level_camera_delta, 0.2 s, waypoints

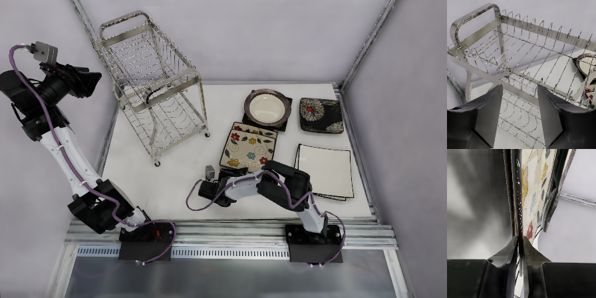R 78 923 419, 26 42 87, 10 -91 41, 6. L -394 509 546, 44 0 90, 90 -1 -44, 45. Camera 969, -1 87 49, 100 1 0

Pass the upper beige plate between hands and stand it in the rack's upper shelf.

R500499500501499499494 L500499500500499500499
